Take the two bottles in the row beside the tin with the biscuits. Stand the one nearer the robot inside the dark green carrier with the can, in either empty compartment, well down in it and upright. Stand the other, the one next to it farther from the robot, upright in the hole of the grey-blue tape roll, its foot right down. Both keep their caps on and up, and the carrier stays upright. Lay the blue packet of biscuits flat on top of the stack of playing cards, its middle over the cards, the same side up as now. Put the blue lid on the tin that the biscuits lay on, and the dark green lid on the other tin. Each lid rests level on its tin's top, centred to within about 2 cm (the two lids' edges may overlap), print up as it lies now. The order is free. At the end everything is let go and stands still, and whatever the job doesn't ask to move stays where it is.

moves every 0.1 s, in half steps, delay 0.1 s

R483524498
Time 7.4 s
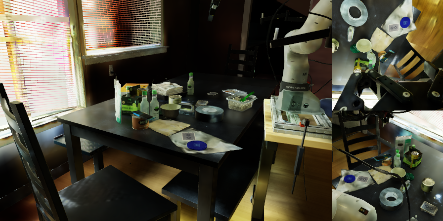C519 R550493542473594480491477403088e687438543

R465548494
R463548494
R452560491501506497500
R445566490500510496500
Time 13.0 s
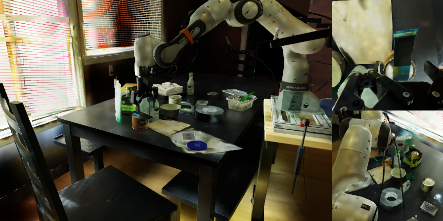C519 R475598531500600500425500434088e585485544

hold
hold
hold
hold
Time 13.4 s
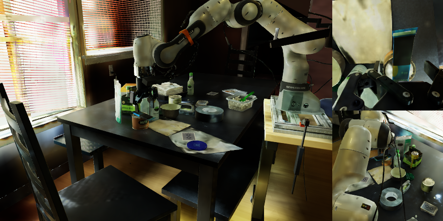C519 R474598531501600501425501434088e584486544

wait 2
R496510500
R490520498
R487526498
R490528498
R493526499
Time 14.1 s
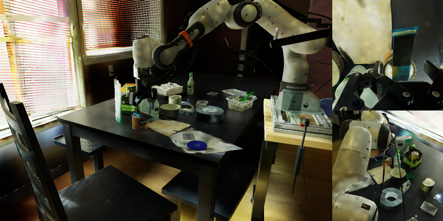C519 R474600531501600501425501434088e584488544

R495524498
R496520500
R495520498
R495518498
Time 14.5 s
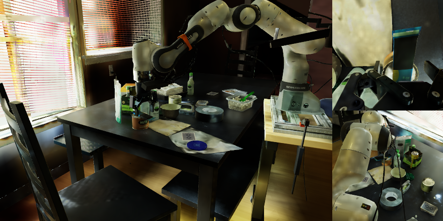C519 R474603531502600501424502434088e583490544

R495514498
R493508499
R491504500
R490502498
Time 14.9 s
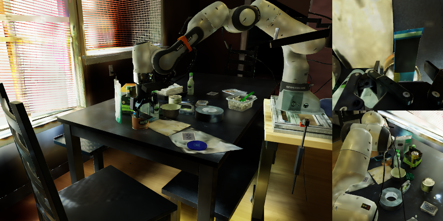C519 R474605531502600501424502434088e582491544

R490502498
R492502497
R493504499
R495504498
R497502499
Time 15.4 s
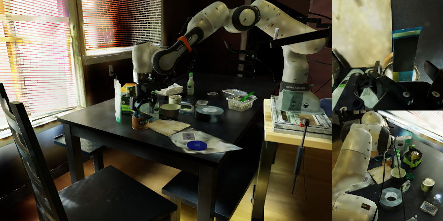C519 R473605531501600501425501434088e582492543

hold
hold
hold
hold
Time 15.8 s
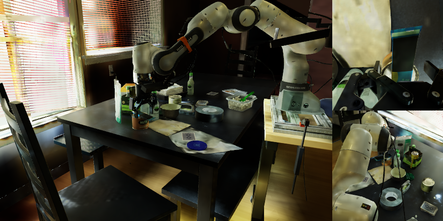C519 R473605531500600501425501434088e582492543

R503498501498500501460
R503498501498500501460
R503500501498500501460
R504500500499500498460
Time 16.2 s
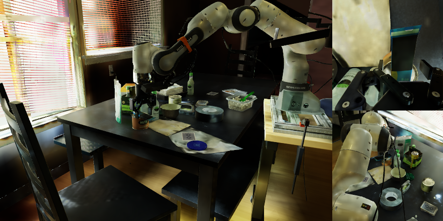C519 R473605531500600501425500434070e582492543

R504500500499500498460
R508504498499500498469
R508506498499500498479
R508508498499500498481
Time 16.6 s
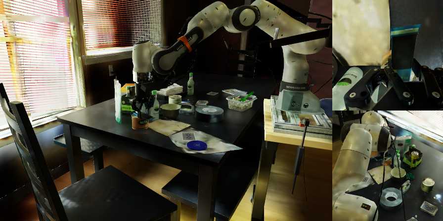C519 R472604531499600501424500434043e583491543

R508506498499500498481
R508506498499500498481
R508506498
R508506498
R508506498
R508506498
R508506498
R508506498
R508506498
R508506498
R508506498
R508506498
R508506498
R508506498
R509478500
R509448500
R517404502499494498490
R524362508499490498490
R553342520498486496490
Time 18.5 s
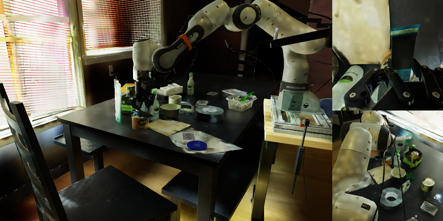C519 R472600531499600501425500434043e584488544

R580342532498482496490
R576384528497486495490
R590420529497488495490
R598448528495488496490
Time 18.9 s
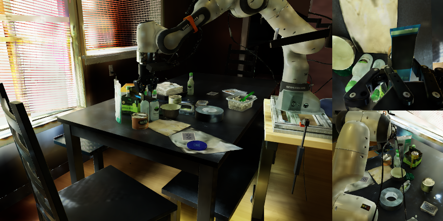C519 R477582535498600502430500429043e591473546

R603458529495488496490
R579464522495490498490
R578468524496490500490
R581472525495490503490
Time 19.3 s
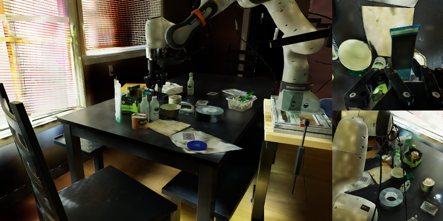C519 R490578540501600502433503426043e598463548

R590478529495488503490
R572478521495492503490
R571476528495490503490
R570476535495490503490
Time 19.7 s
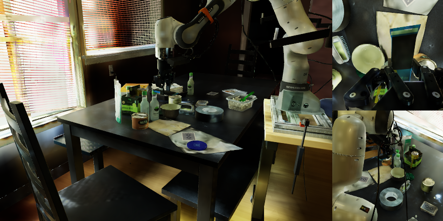C519 R500578545502600502436503423043e605456550

R577478543495488503490
R558478533496492505490
R557478540496490505490
R555478545496490505490
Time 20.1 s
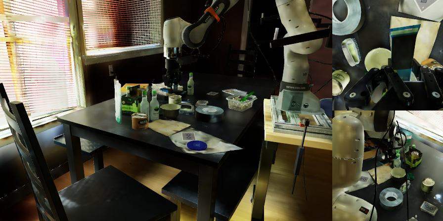C519 R510579552502600502440503420043e611450552

R559480557496488505490
R544480545496490505490
R541480553496490505490
R538480559496490505490
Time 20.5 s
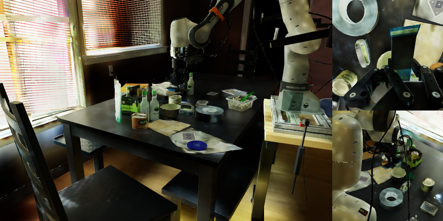C519 R519579560502600501443502418043e616447554

R540482572497488504490
R527480556498492505490
R523480560498490505490
R518482565498490505490
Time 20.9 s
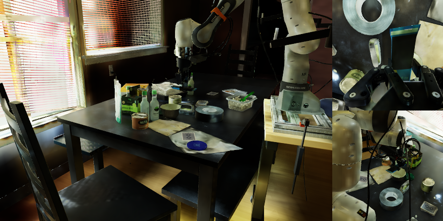C519 R525580570503600501447502415043e619445557

R520482577498488505490
R513482563498492505490
R515486567496490505490
R516490569496490505490
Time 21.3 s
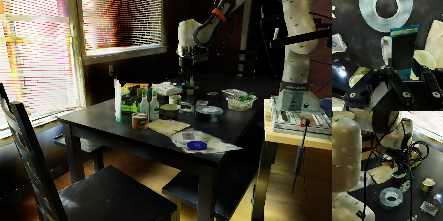C519 R529580581503600501451502413043e621444559

R519492578498488505490
R512490561498490505490
R515496562498490505490
R517500563498490505490
